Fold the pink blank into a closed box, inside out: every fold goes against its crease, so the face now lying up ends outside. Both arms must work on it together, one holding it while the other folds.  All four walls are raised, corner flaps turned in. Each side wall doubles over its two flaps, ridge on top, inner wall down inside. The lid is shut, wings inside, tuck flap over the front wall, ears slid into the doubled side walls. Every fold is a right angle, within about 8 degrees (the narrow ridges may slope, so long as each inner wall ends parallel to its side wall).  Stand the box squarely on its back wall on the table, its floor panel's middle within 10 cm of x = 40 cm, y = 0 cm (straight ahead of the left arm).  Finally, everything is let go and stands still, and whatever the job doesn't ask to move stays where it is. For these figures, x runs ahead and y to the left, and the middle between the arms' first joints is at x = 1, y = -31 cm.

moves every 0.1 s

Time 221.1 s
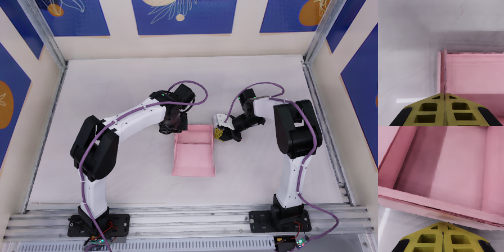C560 R523738375426566487484501599000 L484724378505597525600495500001

L489504491495497507499
L489504491495497507499
L490504491496498507499
L490504491496498507499
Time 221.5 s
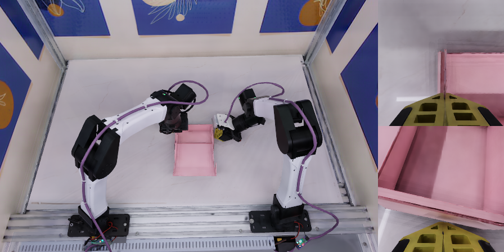C560 R523738374426566487484501599000 L484724377503597524600496502001

L490505491496499506499
L490504492496499505499
L490504493496500504499
L492504494497500503499
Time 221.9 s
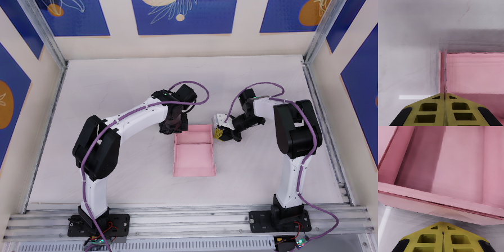C560 R523738374426566487484501599000 L483724377501597523600499503001

L493504495497500503499
L494504495497500502499
L494504495497500502539
L496504495497501501539
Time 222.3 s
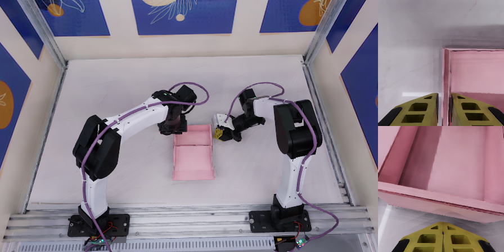C560 R523738374426566487484501599000 L482725375498598521600501503013

L500502498499501500526
L506497505503501497500
L508495507504501496500
L507495508504501496500
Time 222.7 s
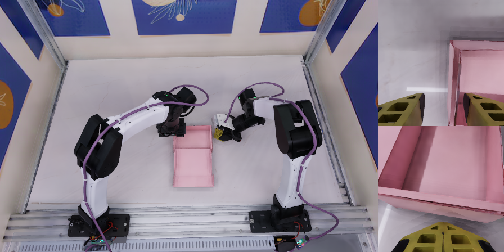C560 R523738374426566487484501599000 L480726373495598517600505503039

L507496507504501496500
L512496505504501496500
L516495502503501496500
L514502502503500497500
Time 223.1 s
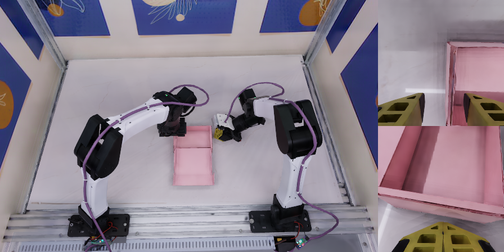C560 R523738374426566487484501599000 L481727374496598518600504502039

L512508502502500497500
L509512503502499498500
L505512503
L505513502
